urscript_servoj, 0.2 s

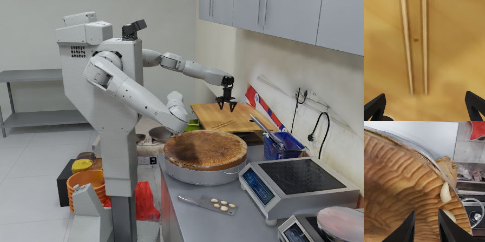R joints -60 -10 96 105 33 12 87, 303 188 176, 0 0 -100, -35 94 0, 26. L joints 66 64 -82 -62 -16 -42 67, 617 593 201, 0 -3 -100, -76 65 -2, 89. Camera 563 -1684 935, -11 93 -34, 99 12 0
servoj([-1.0396, -0.1761, 1.6779, 1.8385, 0.5790, 0.2168, 1.5233]) # right
rq_move(180) # right
servoj([1.1529, 1.1158, -1.4315, -1.0790, -0.2879, -0.7247, 1.1697]) # left
rq_move(2) # left

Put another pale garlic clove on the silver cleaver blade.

servoj([-1.0347, -0.1429, 1.6831, 1.8207, 0.5861, 0.1984, 1.5279]) # right
rq_move(176) # right
rq_move(0) # left
